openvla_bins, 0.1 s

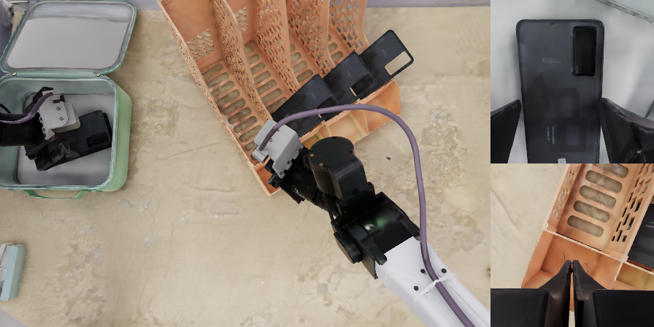R 58 6 623, -58 -36 73, 59 -80 8, 2. L -364 -57 696, 55 -9 83, 33 94 -12, 76. Camera 713, -2 -13 -99

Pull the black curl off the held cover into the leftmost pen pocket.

128 128 129 128 128 128 0 128 129 128 128 128 128 174
